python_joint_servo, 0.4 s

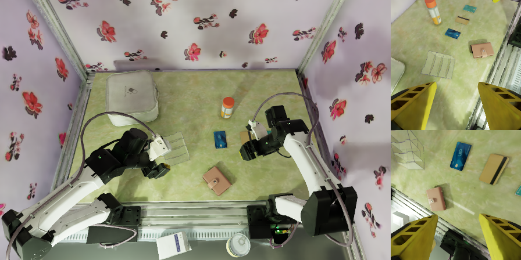R joints 7 68 54 -66 -20 -14, 206 -220 147, 12 36 -92, 42 -86 -28, 69. L joints -44 50 44 -44 10 16, 167 112 187, 35 -56 -75, -87 -49 -4, 69. Camera -170 0 972, 50 -1 -87, -1 -100 0
right.servo_j([0.117, 1.190, 0.942, -1.144, -0.356, -0.246])
right.gripper.move(0.069)
left.servo_j([-0.761, 0.865, 0.775, -0.770, 0.183, 0.274])
left.gripper.move(0.069)

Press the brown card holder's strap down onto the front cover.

right.servo_j([0.152, 1.078, 0.873, -0.998, -0.139, -0.129])
right.gripper.move(0.070)
left.servo_j([-0.770, 0.868, 0.744, -0.816, 0.205, 0.275])
left.gripper.move(0.070)
